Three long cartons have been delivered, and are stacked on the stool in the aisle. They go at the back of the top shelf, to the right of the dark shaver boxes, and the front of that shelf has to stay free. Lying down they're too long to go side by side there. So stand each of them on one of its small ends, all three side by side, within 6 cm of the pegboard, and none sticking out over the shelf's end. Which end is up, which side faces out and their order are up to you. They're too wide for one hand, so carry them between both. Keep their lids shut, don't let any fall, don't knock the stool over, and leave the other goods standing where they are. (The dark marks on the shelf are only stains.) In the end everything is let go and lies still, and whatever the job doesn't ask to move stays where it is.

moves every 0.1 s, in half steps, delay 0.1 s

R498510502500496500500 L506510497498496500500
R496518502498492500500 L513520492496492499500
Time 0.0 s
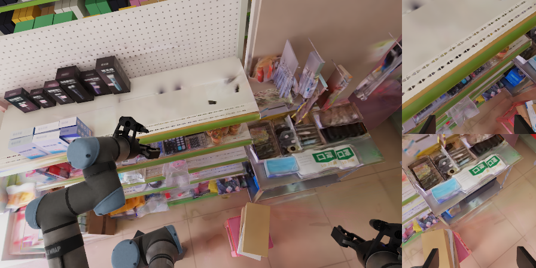C563 R591691261518589543592500460087 L432690336522588543589500455087

R495528505498488500500 L519528490494488499500
R495534505498486500500 L523534487492486499500
R495538505498486500500 L524536485492486499500
R493540505498486500500 L524538485492486499500
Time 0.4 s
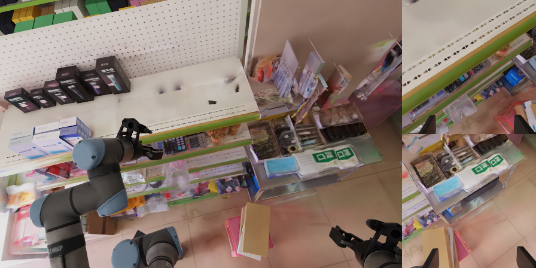C563 R591693261517589543593500464087 L434693335520589542591498459087

R493540505498486502500 L524540485492486497500
R493536505498486502500 L523538487492486497500
R495536507498486502500 L525538487492486497500
R495538507498486500500 L525538487492484499500
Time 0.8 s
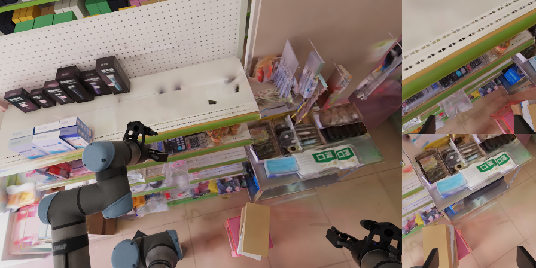C563 R590698261514589543595500469087 L437697334519590540593496464087

R495538507496484501500 L525538487492484499500
R493540505496484501500 L525540487492484499500
R493540505496484501500 L526540485492484499500
R493540505498484500500 L526540485492484497500
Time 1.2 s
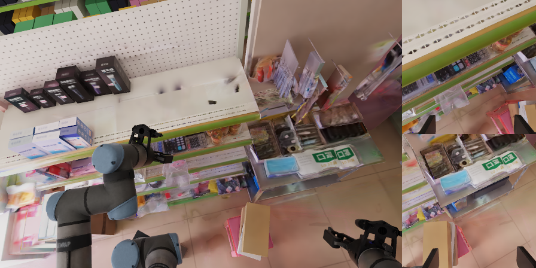C563 R589703262511590542597500475087 L440702332517591538595495471087

R493540505498484500500 L526540485492484497500
R495538505498486500500 L525538487492486497500
R495538505498486502500 L525538487492486499500
R495538507498486502500 L525538487492486499500
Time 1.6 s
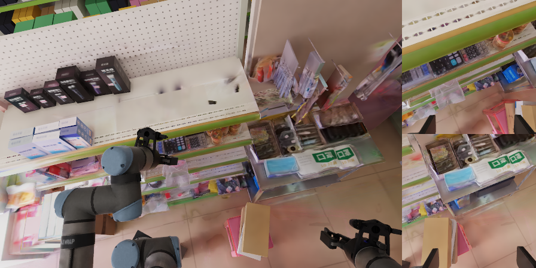C563 R588707263508590542598500482087 L443706330516592536597492477087

R493538507498486502500 L525540487492486499500
R493538507498484500500 L524540485492484499500
R493540505496484501500 L524540485492484497500
R493540505496484501500 L526540485492484497500
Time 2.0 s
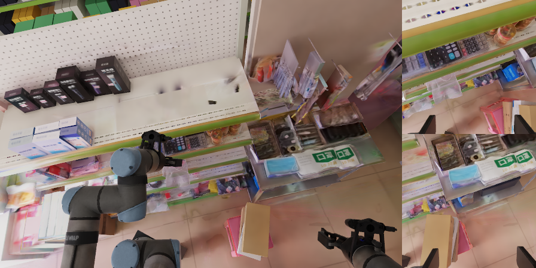C563 R588712263505591542599501488087 L446711328514593533598491483087

R493540505496484501500 L526542485492484497500
R495536505498486500500 L525538487492486499500
R495536505498486502500 L525538487492486499500
R495538505498486502500 L525538487492486499500
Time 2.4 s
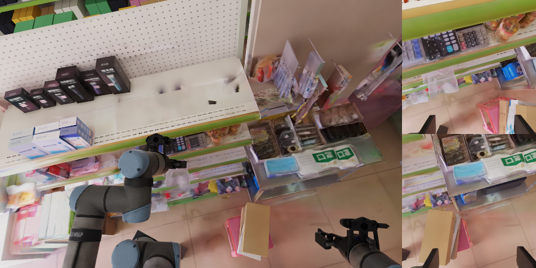C563 R587716264502591541600501494087 L449716326513594531599490490087

R493538505498486502500 L525540487492486499500
R493540505498484500500 L525540487492484497500
R493540507498484500500 L524540485492484497500
R493540507498484500500 L526540485492484497500
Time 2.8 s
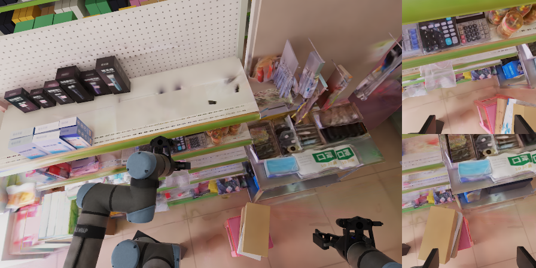C563 R586721264499592540600501500087 L452720325512595528599489496087

R493540507496484501500 L526540485492484499500
R495538505498486500500 L525538487492486499500
R495538505498486500500 L525538487492486499500
R495538505498486500500 L525538487492486499500
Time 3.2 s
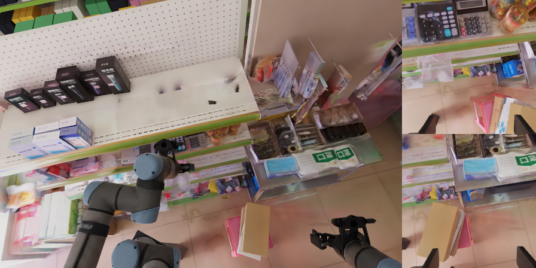C563 R585725265496592539600501507087 L455725323511596526599488503087

R493538505498484502500 L524540485492484497500
R493538505496484502500 L526540485492484497500
R493540505496484502500 L526540485492484497500
R493540505496484501500 L526540485492484499500
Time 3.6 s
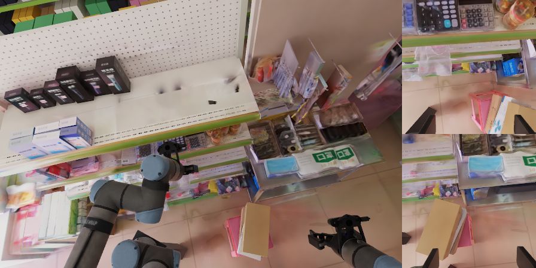C563 R584730266493592538599502513087 L458729321510597523599487510087

R493540505498484500500 L526540485492484499500
R495536505498486500500 L525538487492486499500
R495536505498486500500 L525538487492486499500
R495538505498486500500 L525538487492486499500
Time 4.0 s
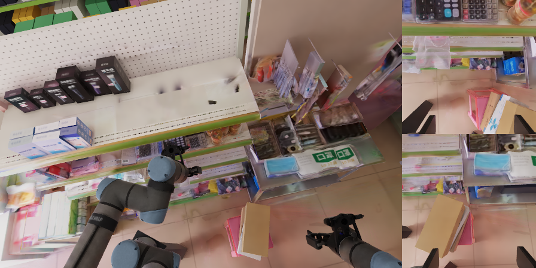C563 R583735266490593536598503519087 L461734319510597520598487516087

R493538505498486502500 L524540485492486497500
R493540505498484502500 L524540485492484497500
R493540505498484502500 L526540485492484497500
R493540505498484500500 L526540485492484497500
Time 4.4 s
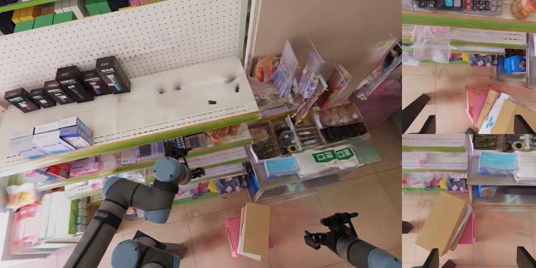C563 R583739267488593534597503525087 L464739318509598518597487523087

R493540505496484501500 L528540484490484497500
R495536505498486500500 L526538485492486499500
R495536505498486500500 L526538485492486499500
R495538505498486500500 L526538485492486499500
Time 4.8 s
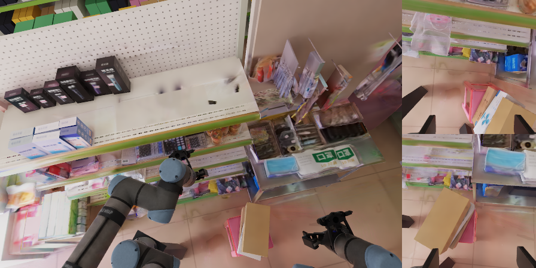C563 R582744267485593532595504531087 L467743316509599515595487529087

R495538505498486500500 L524540485492486499500
R493540505496484502500 L525540487492484497500
R493540505496484502500 L526540485492484497500
R493540505496484502500 L526540485492484497500
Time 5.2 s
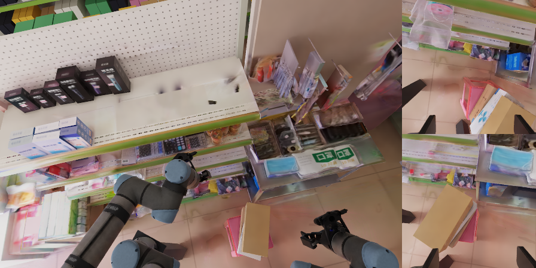C563 R581748268483594531593505537087 L470748314509599512593487535087

R493540505498484500500 L528540484492484497500
R495538505498486500500 L526538485492486499500
R495538505498486500500 L526538485492486499500
R493538505498486500500 L526538485492486499500
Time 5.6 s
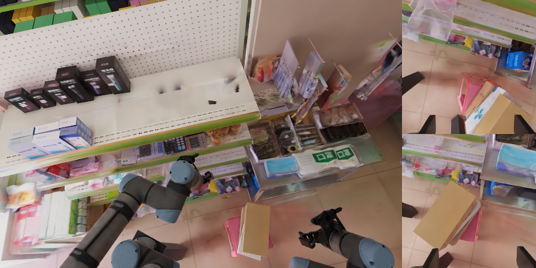C563 R580753268481594528590506543087 L473753312509599509590488542087

R493538505498486500500 L526540485492486497500
R493538505498484502500 L526540485492484497500
R493538505498484502500 L526540485490484497500
R493540505498484502500 L526540485490484497500
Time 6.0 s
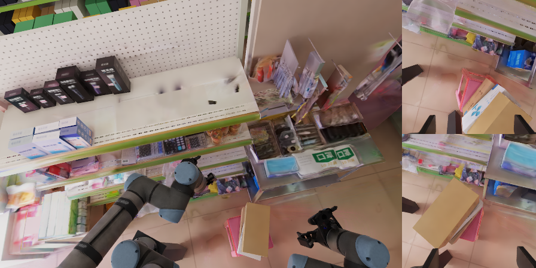C563 R579757269479594526587506548087 L476757310510599506587489548087

R493540505498484500500 L526540485490484497500
R495538505498486500500 L526538485492486499500
R495538505496486501500 L526538485492486499500
R493538505496486501500 L526538485492486499500
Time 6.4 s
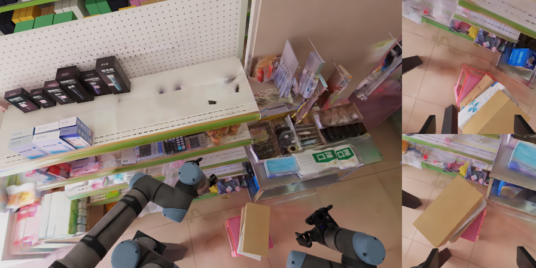C563 R579762269477594524584507554087 L479762309510599503584490554087

R493538505496484501500 L526540485492486497500
R493538505498484502500 L526540485492484497500
R493540505498484502500 L526540485492484497500
R493540505498484502500 L526540485492484497500
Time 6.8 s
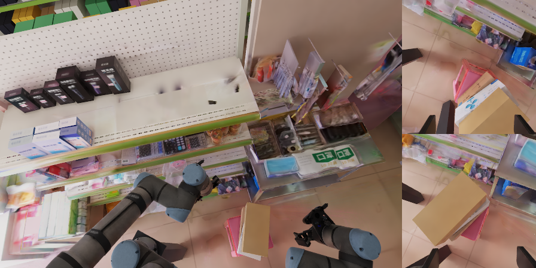C563 R578767270475595521581508559087 L483766307511599500580491559087

R493540505498484500500 L528540484492484497500
R493536505498486500500 L526538485492486499500
R493536505498486500500 L526538485492486499500
R493538505498486500500 L526538485492486499500
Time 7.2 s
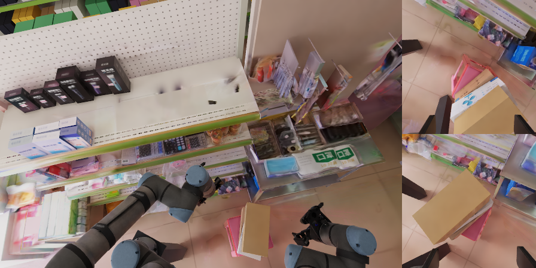C563 R577771271473595519577509563087 L486771305512599497576493564087

R493538505498484500500 L526538485492484499500
R493540505496484501500 L526540485492484497500
R493540505496484502500 L526540485492484497500
R493540505496484502500 L526540485492484497500
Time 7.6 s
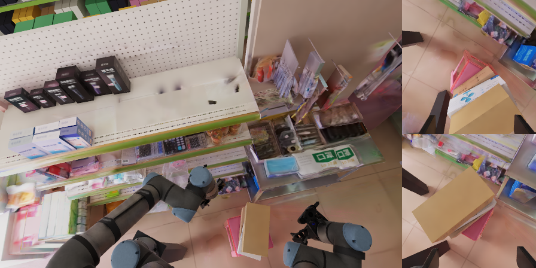C563 R576776271472595516573510568087 L489775303513599495572494569087

R493538507498484502500 L528540484492484497500
R493536507498486500500 L526538485492486497500
R493536507498486500500 L526538485492486499500
R493536507498486500500 L526538485492486499500
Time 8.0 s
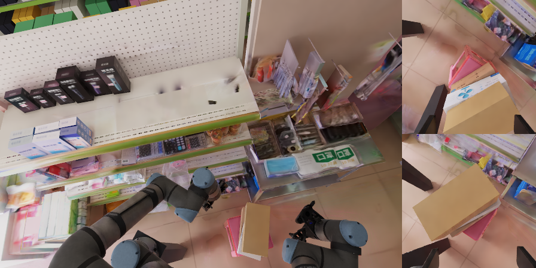C563 R575780271471595513568511572087 L492780302514599492567496574087

R495536507498484500500 L526540485490486499500
R495538507498484500500 L526540485490484497500
R495538507498484500500 L526540485490484497500
R493538507498484502500 L526540485492484497500
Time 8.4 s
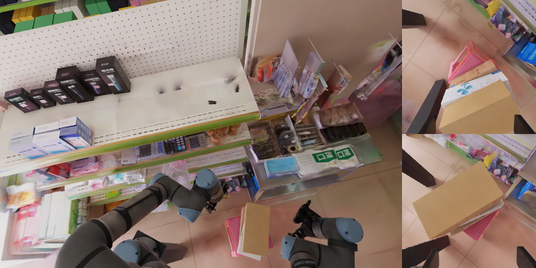C563 R575785272470595510563512576087 L495785300515598489563499578087

R493538507498484502500 L528540482492484497500
R493536505498486502500 L526538485492486499500
R493536505498486500500 L526538485492486499500
R493536505498486500500 L526538485492486499500
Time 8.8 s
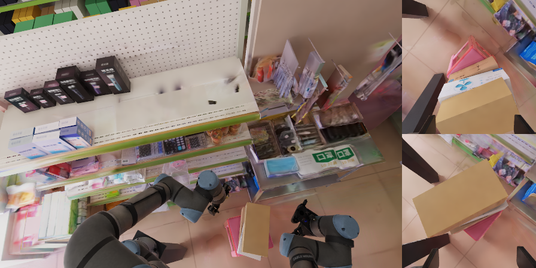C563 R574789273468595507558514580087 L498789298517598487558501582087

R493538507498484500500 L526538485492486497500
R495538507498484500500 L526538485492484497500
R495540507498484500500 L528540484492484497500
R495540507498484500500 L526540485492484497500
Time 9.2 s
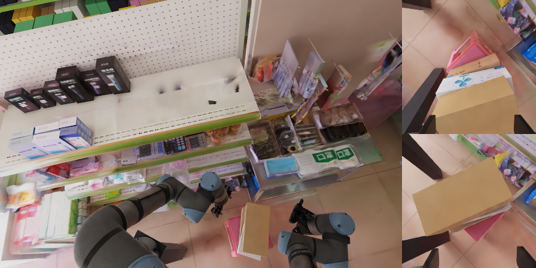C563 R573794273468595504553514583087 L501794296519597485553503585087

R495540507498484500500 L528540484492484497500
R495536507498486502500 L526538485492486499500
R493536507498486502500 L526538485492486499500
R493536507498486502500 L526538485492486499500
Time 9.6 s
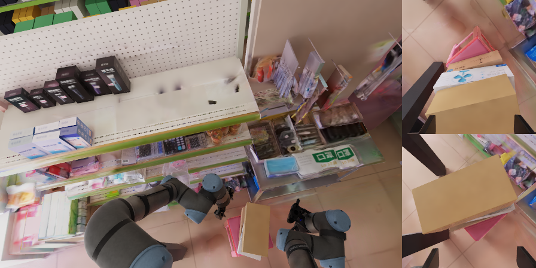C563 R572799274467595501548515586087 L504799294521596483547506588087

R493538507498484500500 L527538487492486497500
R493538507498484500500 L528538486492484497500
R493540507498484500500 L528538486492484497500
R495540507498484500500 L528540484492484497500
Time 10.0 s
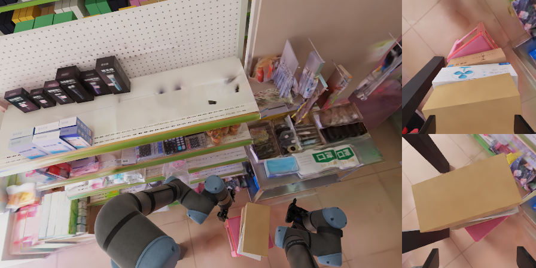C563 R572803274467594498542517589087 L507803293523595481542509590087

R495540507498484500500 L528540484492484497500
R495536505498486500500 L527536487492486497500
R495536505498486500500 L527536487492486499500
R493536505498486500500 L527536487492486499500
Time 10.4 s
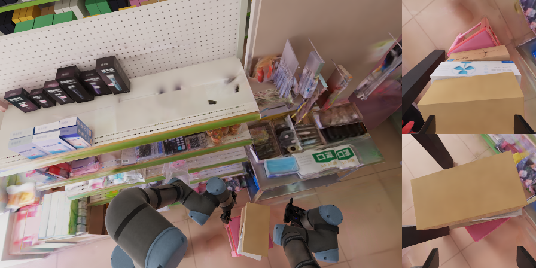C563 R571808275467594495537518591087 L510808291525594479536511593087

R495536507498486500500 L527536487492486499500
R495534507498486502500 L525534487492486499500
R495532507498486502500 L523532489494488497500
R495530505498488502500 L521528489494488497500
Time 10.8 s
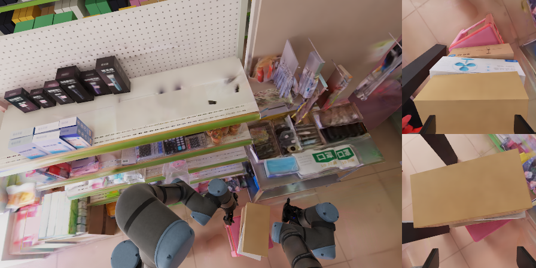C563 R570812275467594492531519593087 L513812289526594477531515594087

R495526505498490500500 L519526492494490499500
R495524505498490500500 L517524492494490499500
R497522504498492500500 L517522492496492499500
R497520504498492500500 L515520494496492499500
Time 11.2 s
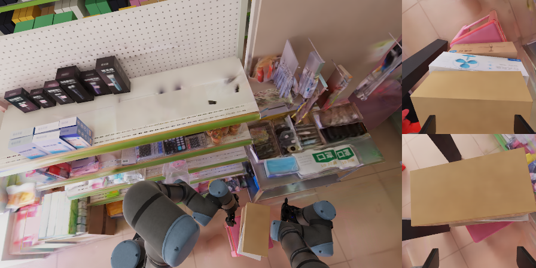C563 R570815276467594490527520594087 L515815288528593476526517595087

R499518504500492500500 L513518494496494499500
R498516502500494500500 L513516494496494499500
R498514502500494500500 L511514495498494498500
R498512502 L510512497
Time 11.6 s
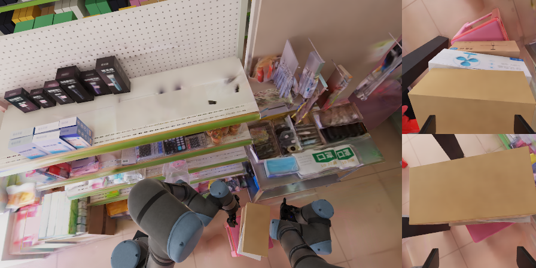C563 R569817276467594489524520595087 L517817287529592475524518595087

R498510502 L510510497
R498510502500496500500 L508510497498496500500
R498510502 L508508497
R498508502 L508508497
